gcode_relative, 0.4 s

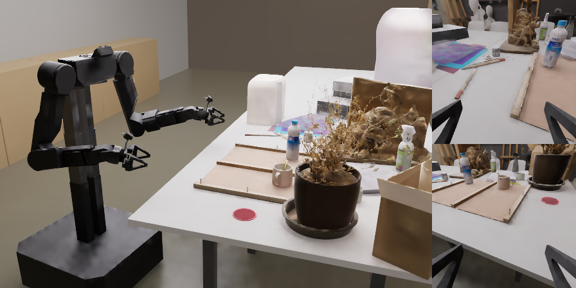R 533 -156 130, 85 49 -20, 50 -87 0, 100. L 574 474 154, 88 45 -18, 46 -89 0, 99. Base. Camera 1541 -1444 787, -44 83 -34, 89 46 0

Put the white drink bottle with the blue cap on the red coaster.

T1 G91 G1 X0.0 Y0.0 Z0.0 A0.0 B0.0 C0.0 S99.3
M100 (base) 18.9 -5.8 -0.8
